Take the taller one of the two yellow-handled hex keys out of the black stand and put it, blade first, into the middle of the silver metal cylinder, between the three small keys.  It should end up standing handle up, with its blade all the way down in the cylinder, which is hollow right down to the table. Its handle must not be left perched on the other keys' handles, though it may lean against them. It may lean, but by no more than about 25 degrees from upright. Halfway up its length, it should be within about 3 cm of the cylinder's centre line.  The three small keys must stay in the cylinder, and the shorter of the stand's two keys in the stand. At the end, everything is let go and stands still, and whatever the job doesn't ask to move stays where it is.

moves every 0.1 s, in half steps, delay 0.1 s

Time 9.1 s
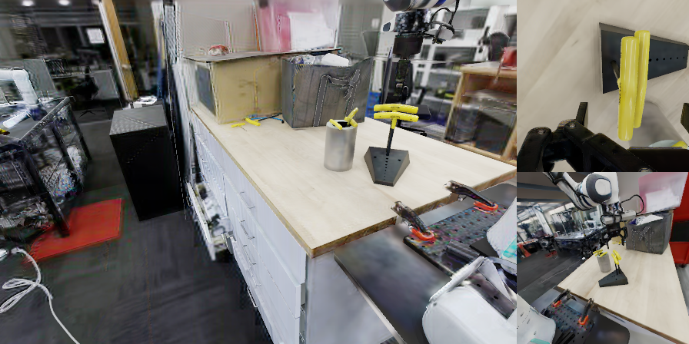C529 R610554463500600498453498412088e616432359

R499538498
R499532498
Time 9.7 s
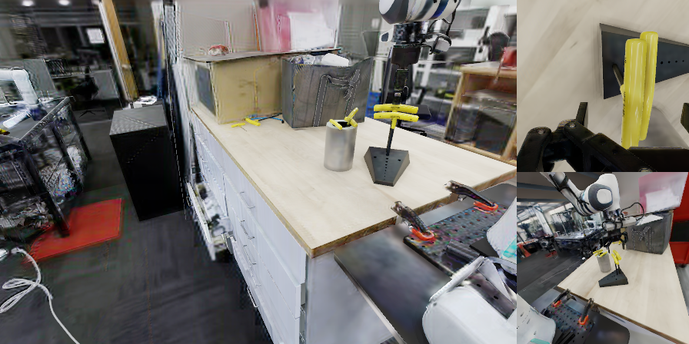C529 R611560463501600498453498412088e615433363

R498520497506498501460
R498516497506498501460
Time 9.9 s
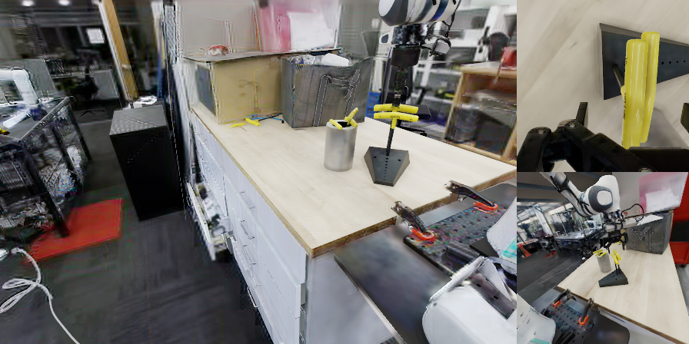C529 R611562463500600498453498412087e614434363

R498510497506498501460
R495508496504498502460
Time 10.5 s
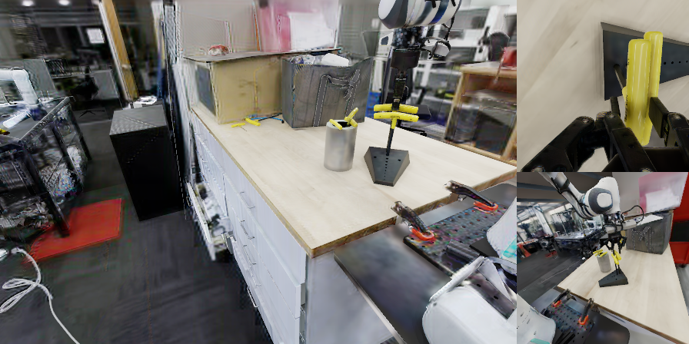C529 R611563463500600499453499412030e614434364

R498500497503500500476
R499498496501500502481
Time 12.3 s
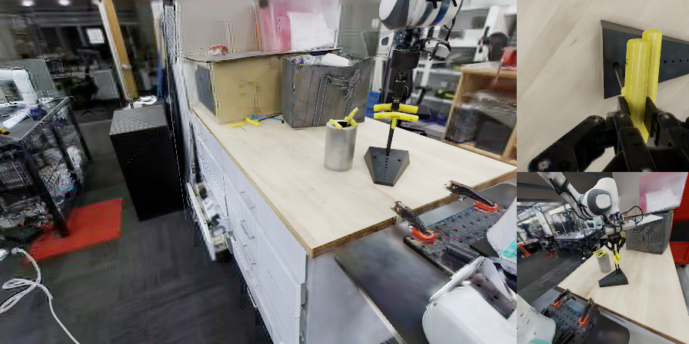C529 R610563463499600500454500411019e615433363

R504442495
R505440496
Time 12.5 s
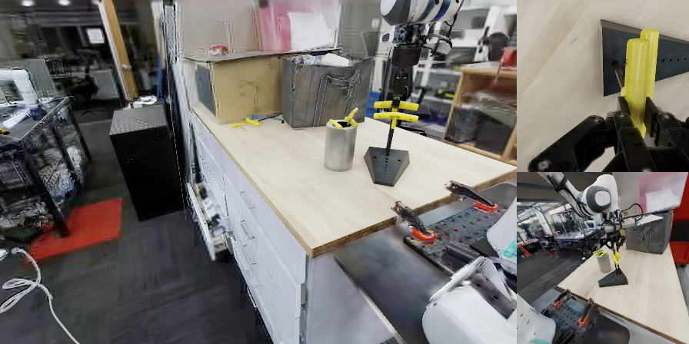C529 R610560462499600500454500411019e616433361

R504438499
R504438502
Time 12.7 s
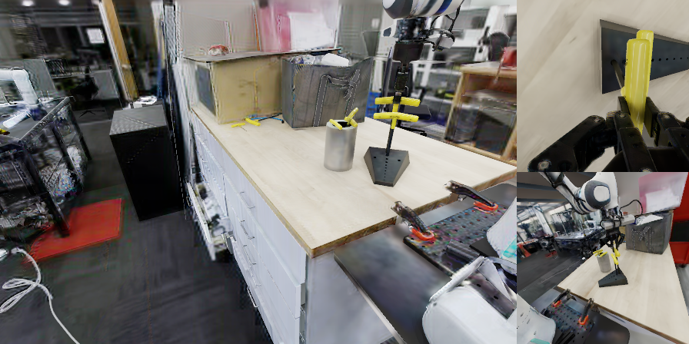C529 R610557462498600500455499411020e617432358

R505416504
R506394508
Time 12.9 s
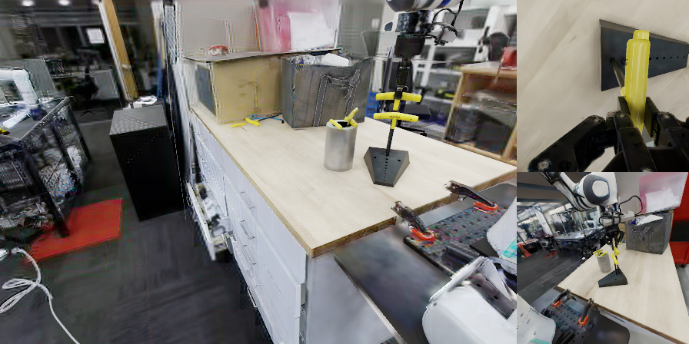C529 R610553461498600500455499411020e618431356

R505358514
R505328516
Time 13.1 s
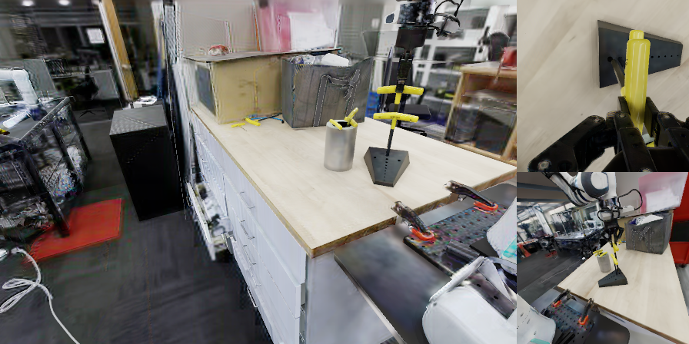C529 R610546461498600499455499411020e619431353

R507310515502504496490
R508304514502504496490
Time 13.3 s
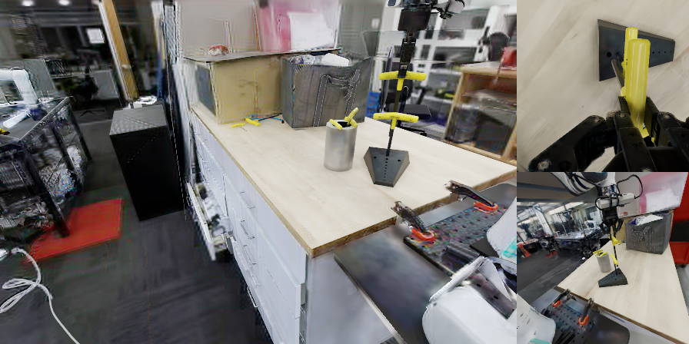C529 R609535461498600499455498410020e621430348

R484316515501492494490
R458332517501480494490
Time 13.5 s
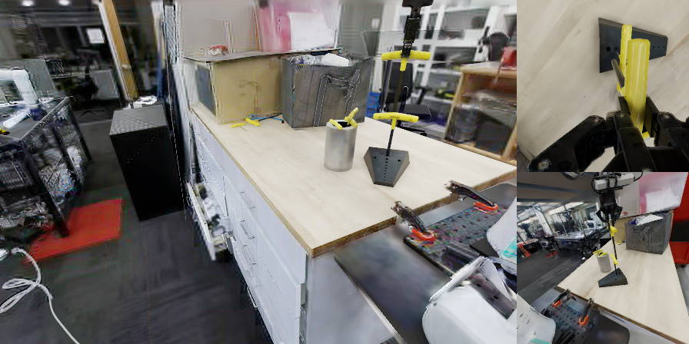C529 R609520461497600500456499410020e623429344

R407384524500456493490
R368432531500438493490
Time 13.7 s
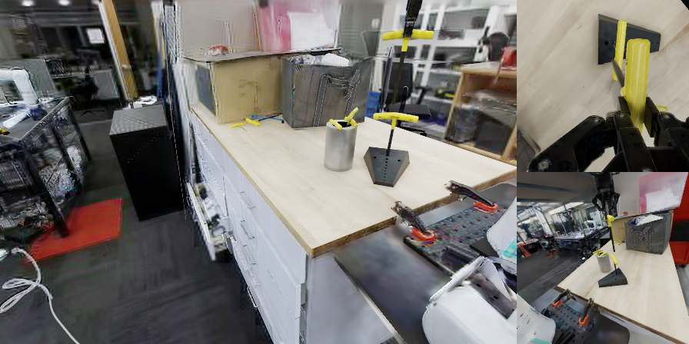C529 R606508461497600501461500408020e623429342

R343482535498430494490
R332514541497428492490
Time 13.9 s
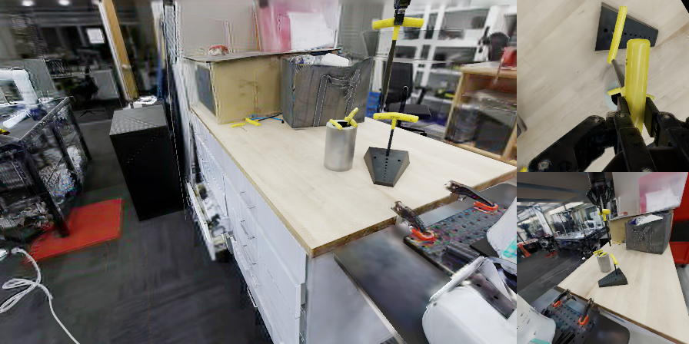C529 R596502461498600502476501403020e622429342

R351528542496444495490
R369530543496460498490
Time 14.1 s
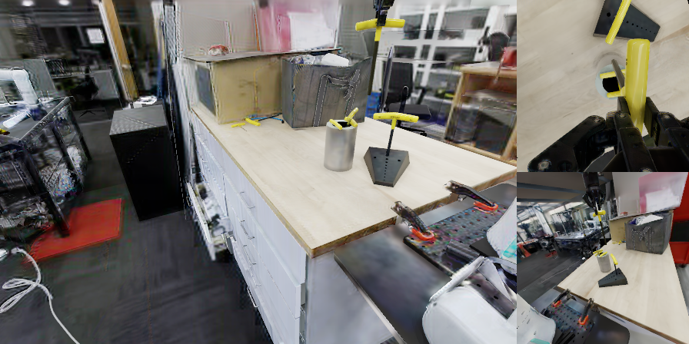C529 R584503461499600501494501400020e619430346

R405520543497478500490
R429510542500488500490
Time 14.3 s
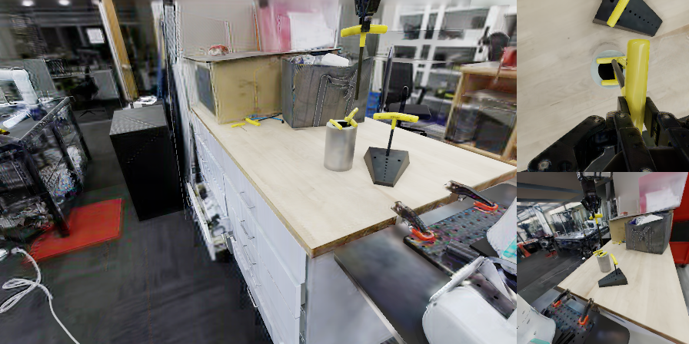C529 R575506462500600500504500400020e616430349

R456500539
R470496533
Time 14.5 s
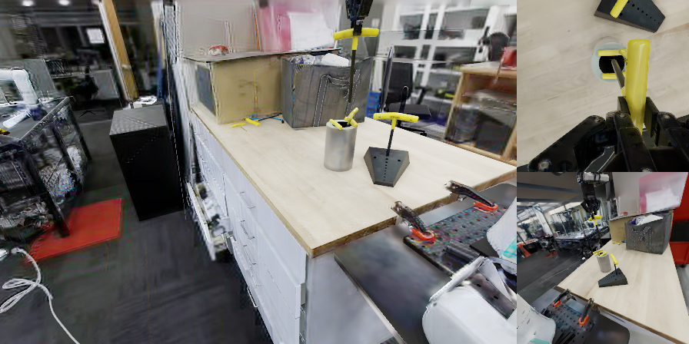C529 R571508463501600499506499400020e614431352

R479494529
R481494527
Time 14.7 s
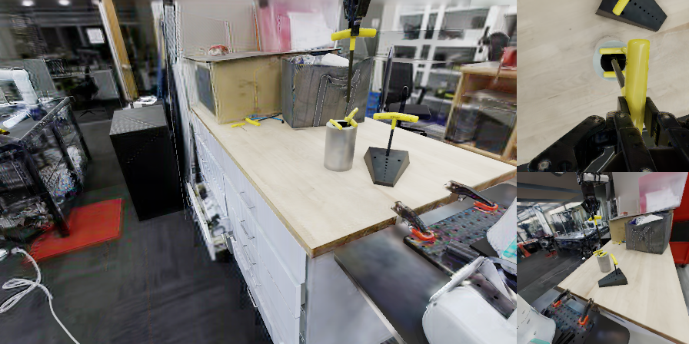C529 R570508463501600499507499400020e613431353

R482494526
R482496526
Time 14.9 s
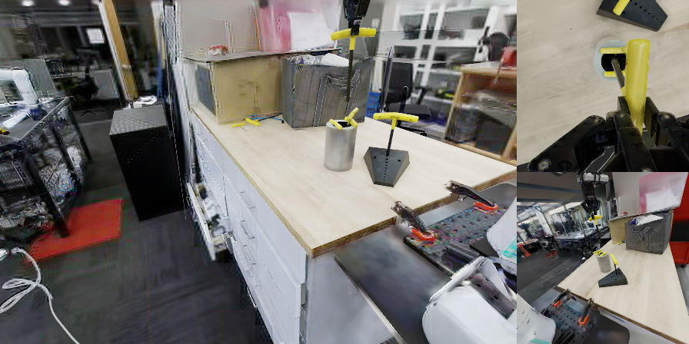C529 R570507464501600500507500400020e613431353

R484498522
R489500516
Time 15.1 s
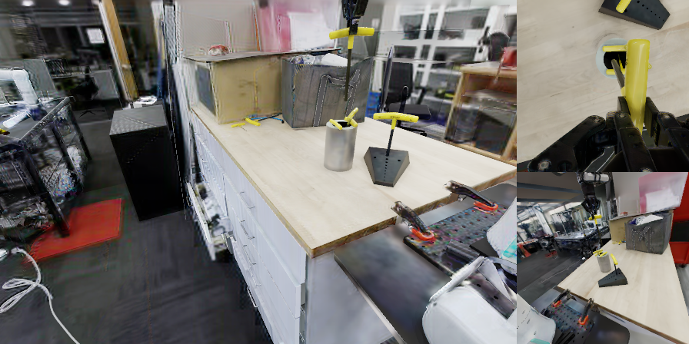C529 R569507465500600500507500400020e612431354

R495502509
hold
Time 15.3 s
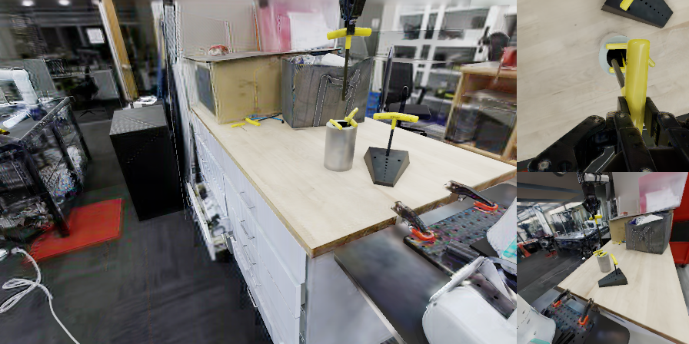C529 R568507466500600500508500400020e611432355

hold
R504496495
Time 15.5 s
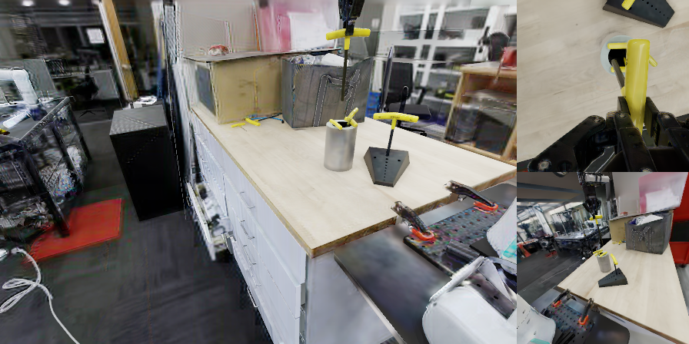C529 R567507467500600500508500400020e611432356

R504496495
R502498493
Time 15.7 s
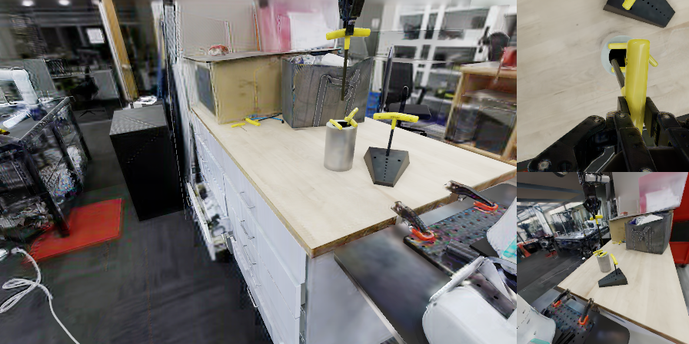C529 R567507467500600500508500400020e611432356

R502498493
R502498493
R502498493
R502498493
R501498494
R501498494
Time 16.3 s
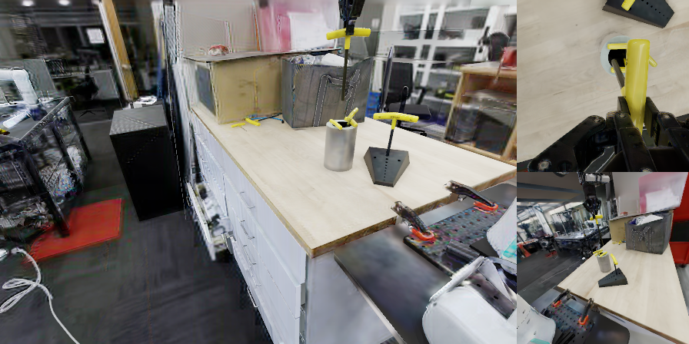C529 R568507467500600500508500400020e611432356

R502500496
R500500497
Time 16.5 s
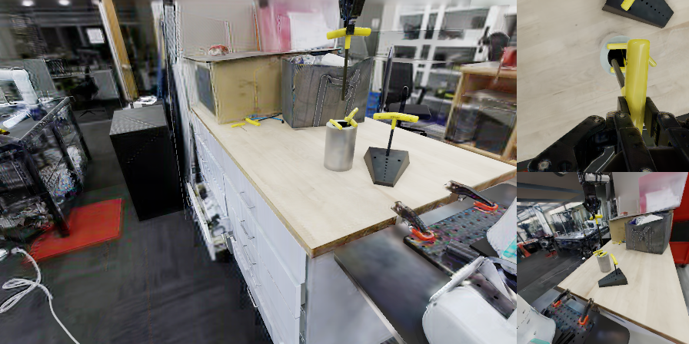C529 R568507467500600500508500400020e611432356

hold
hold
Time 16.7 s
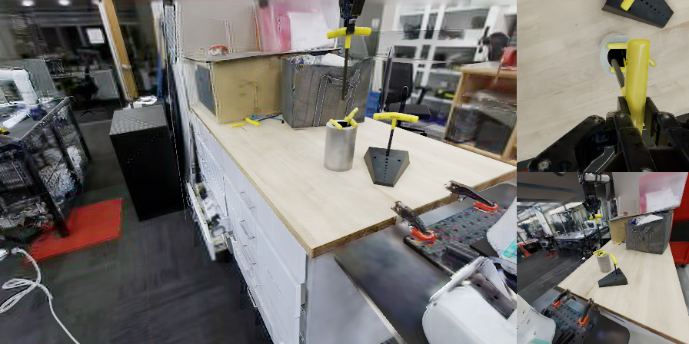C529 R568506467500600500508500400020e611432356

hold
R498520501495500504490
R495538504491498505490
R499558508491498505490
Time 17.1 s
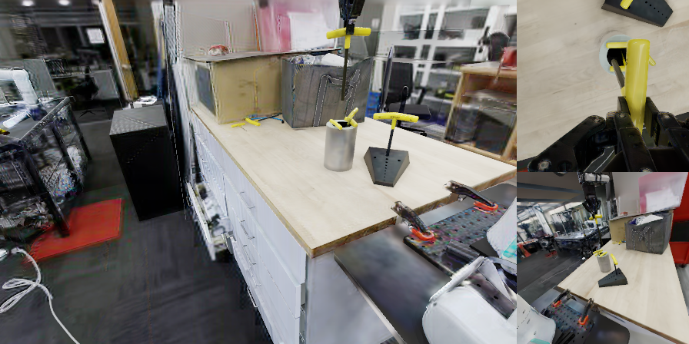C529 R567507466499600499508499400020e611432356

R502572516491498502490
R503584520
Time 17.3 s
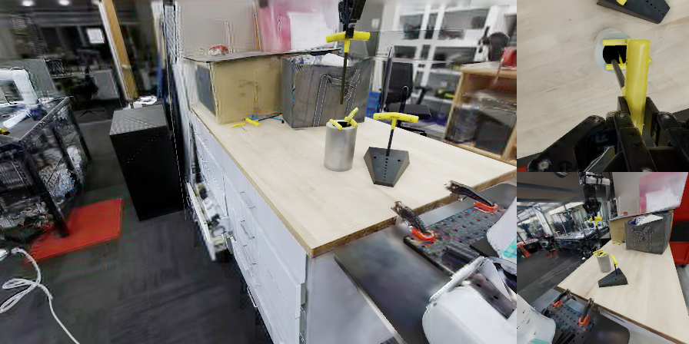C529 R567510465498600496509496400020e611432357

R503588523
R501596522
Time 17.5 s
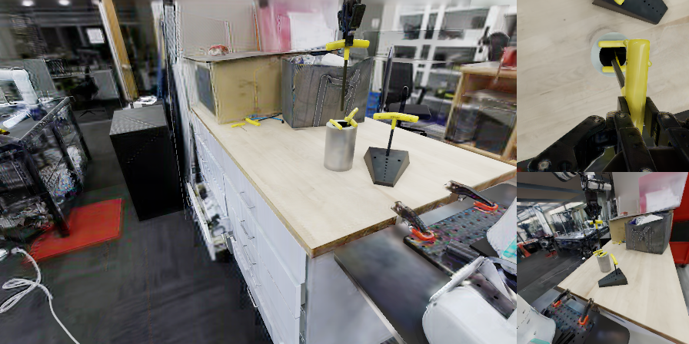C529 R567516466498600494509494401020e610433358

R502602519
R503576518
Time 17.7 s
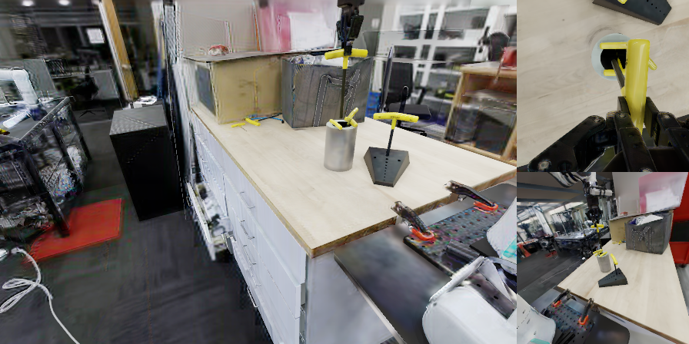C529 R567522466499600493509493401020e609433360

R505578516
R508582517
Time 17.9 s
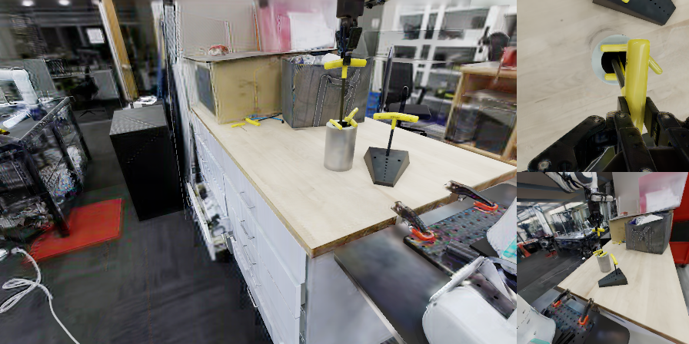C529 R567528466499600493509493401020e608434361

R508566517
R509578515
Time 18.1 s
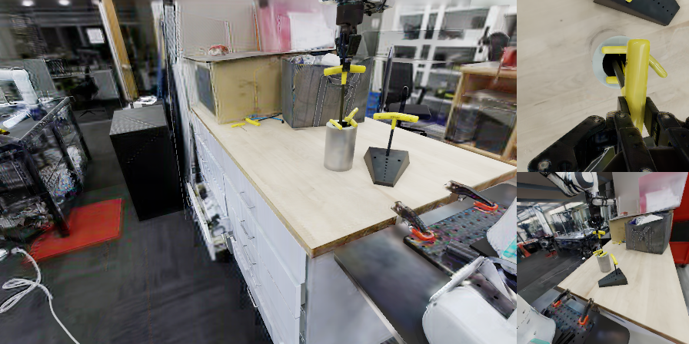C529 R567533466499600493509493401020e607434362

R509586515
R507572515
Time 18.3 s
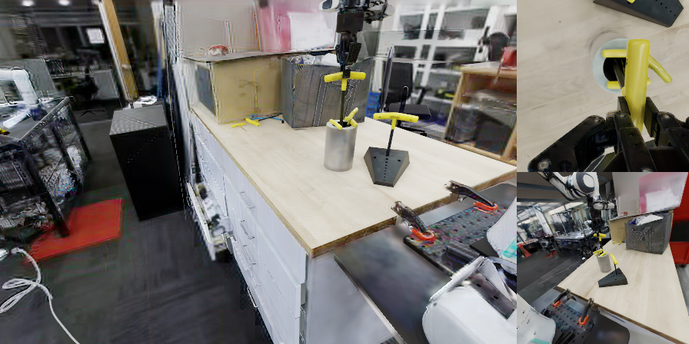C529 R568538466499600493509493401019e607435363

R506580511
R505580509
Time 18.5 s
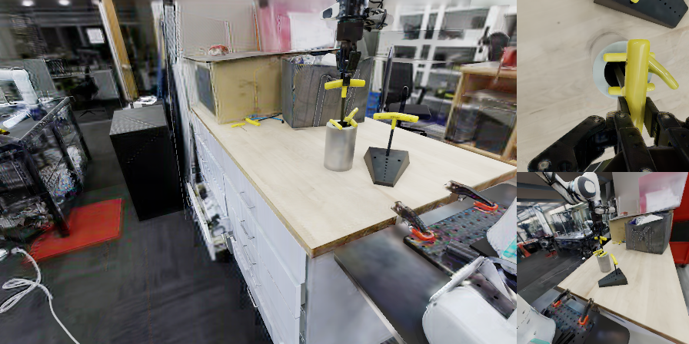C529 R568544466499600493509493401019e606435365

R503572510
R503568510
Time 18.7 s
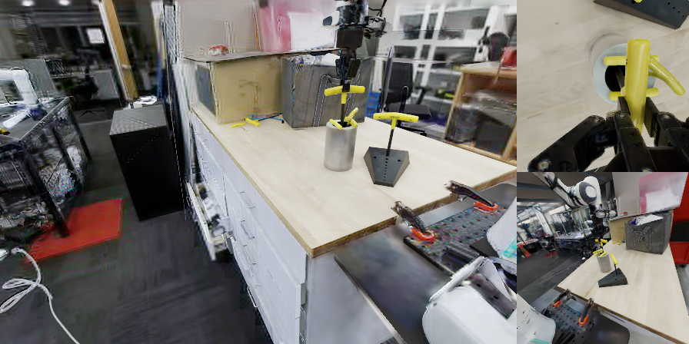C529 R569549466499600493509493401019e605436366

R501560512
R501552512
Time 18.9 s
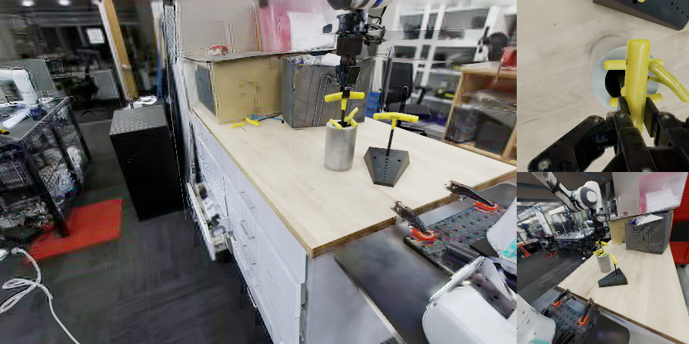C529 R569553466499600493509493401019e604437367

R500546510
R499540511
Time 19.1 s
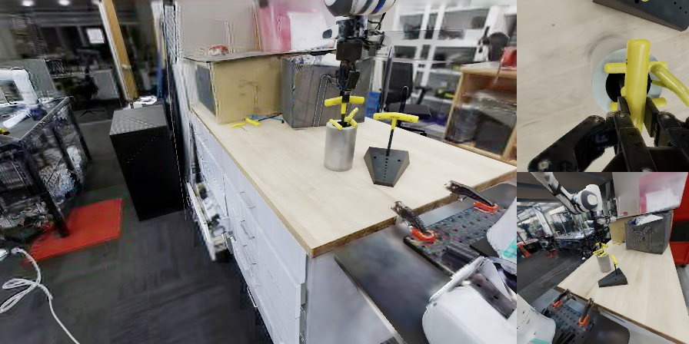C529 R569556466499600493509493401019e603437368

R499534511
R500530513
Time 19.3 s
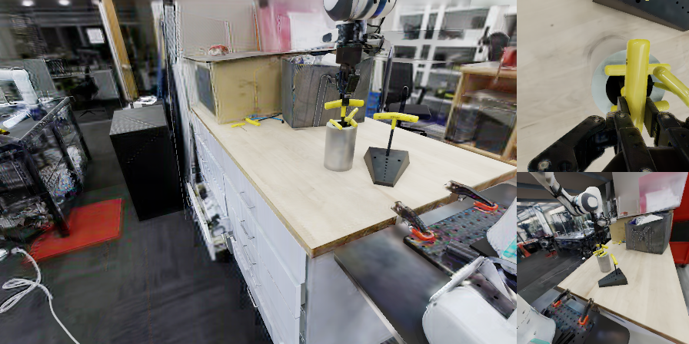C529 R569559465499600493509493401019e603438369

R500530513
R500530513
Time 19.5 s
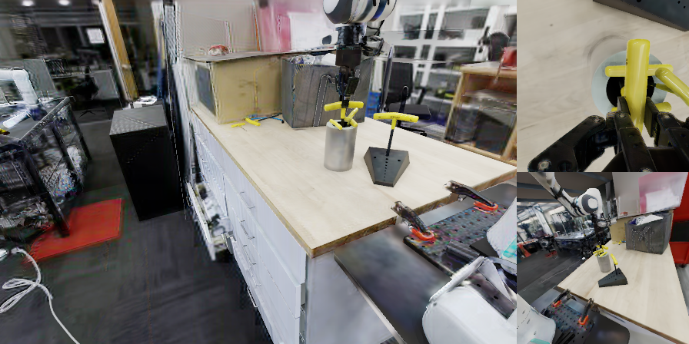C529 R569560465499600493509493401019e603438370

R500532513
R500526513
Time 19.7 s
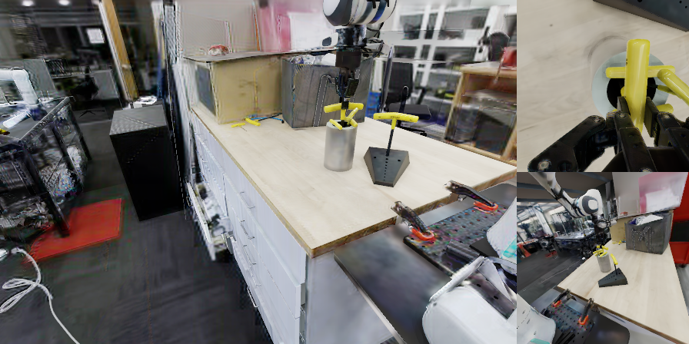C529 R569561466499600493509493401019e602438370

R500520513
R500514513
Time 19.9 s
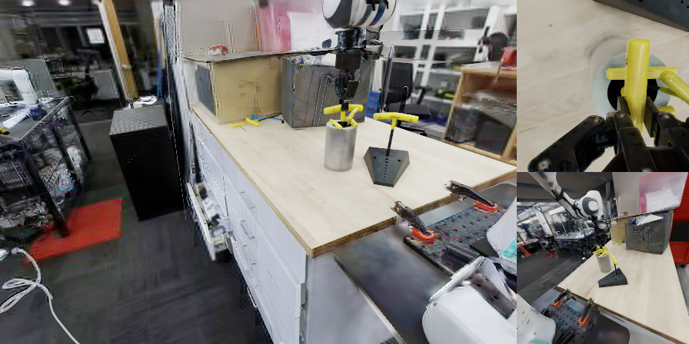C529 R569562466499600493509493401019e602439371

R499512511
R500510510
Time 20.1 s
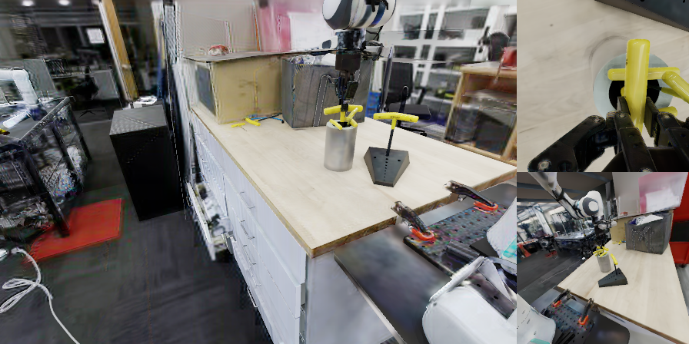C529 R569563466499600494509494401019e602439371

R501508504
R500506503
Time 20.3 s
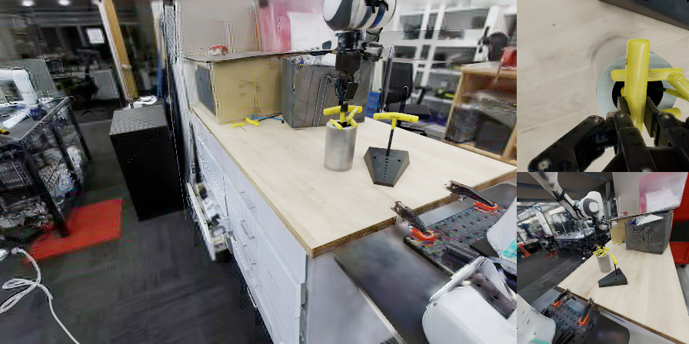C529 R569564467498600494509495401019e602439372

hold
hold
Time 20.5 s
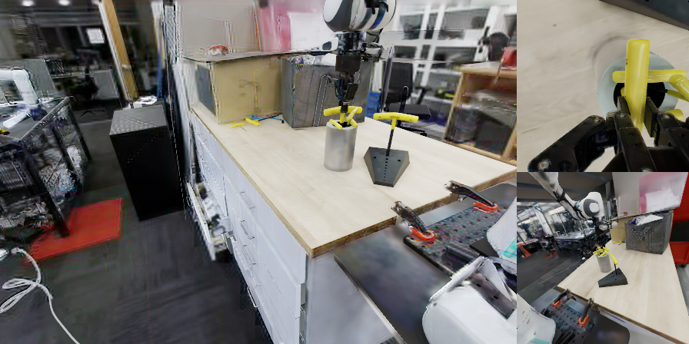C529 R569564467498600495509495401020e602439372

hold
R500500500500500500517
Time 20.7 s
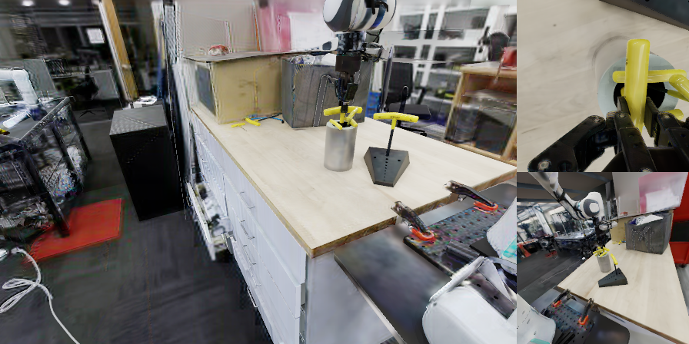C529 R569564467498600495509495401020e602439372

R500500500500500500517
R500500500500500500517
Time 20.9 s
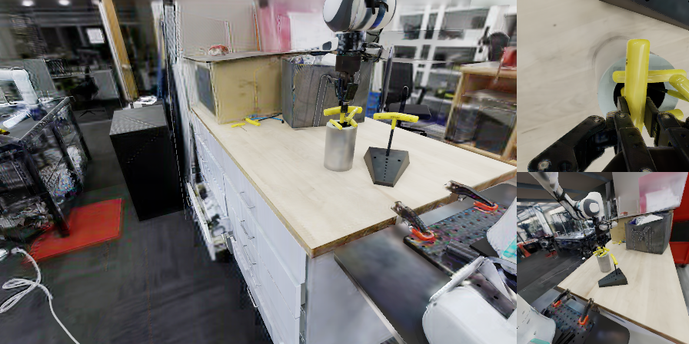C529 R569564467498600495509495401024e602439372

R500500497500500500508
R502500499
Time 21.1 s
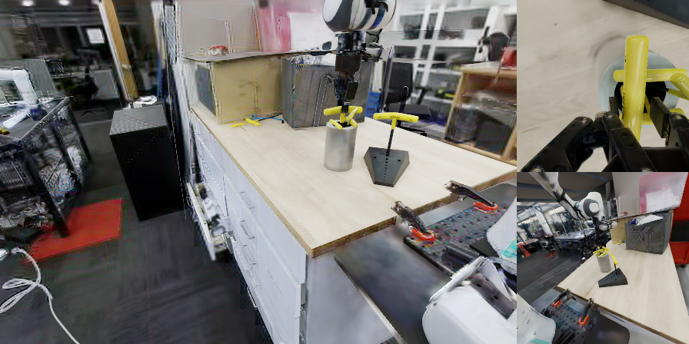C529 R569564467498600495509495401037e602439372

hold
hold
